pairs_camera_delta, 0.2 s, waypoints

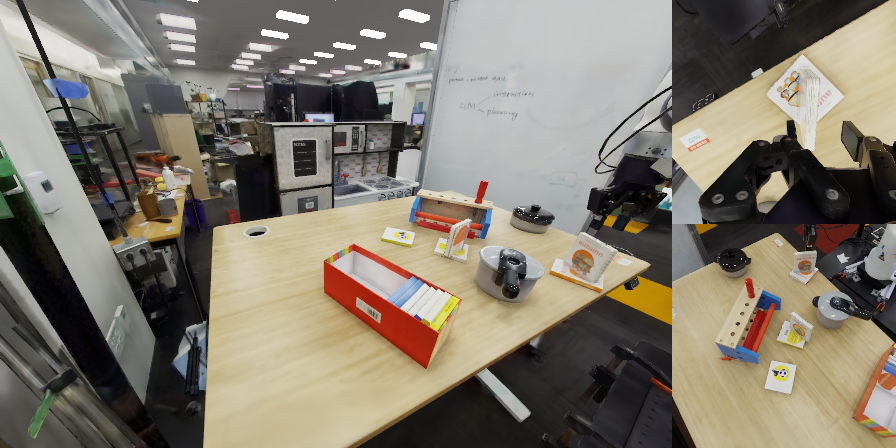R 671 4 569, -1 89 46, -100 -5 7, 49. Camera 406, 2 -89 -45

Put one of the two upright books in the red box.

position x=+1 y=+15 z=+11 rotation rx=-0.5 ry=+0.9 rz=+0.4 grip=-1
